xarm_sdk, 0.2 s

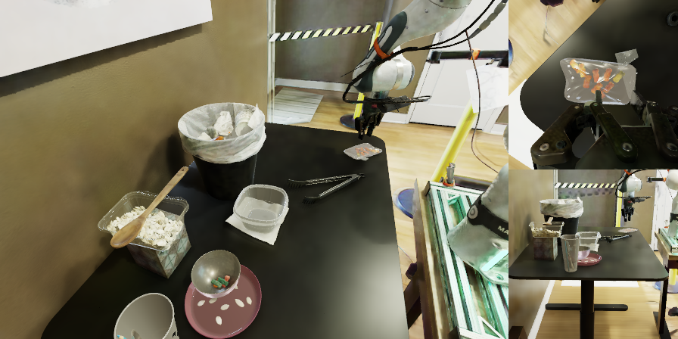R 297 -479 98, 0 1 -100, 63 78 1, 45. Camera 345 556 642, 33 -73 -60, -92 -38 -4
arm.set_servo_cartesian([297.3, -479.1, 97.9, 179.7, -0.3, 141.3])
arm.set_gripper_position(437)

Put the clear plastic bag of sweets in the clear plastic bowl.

arm.set_servo_cartesian([298.7, -502.0, 91.0, 180.3, -0.1, 139.2])
arm.set_gripper_position(433)
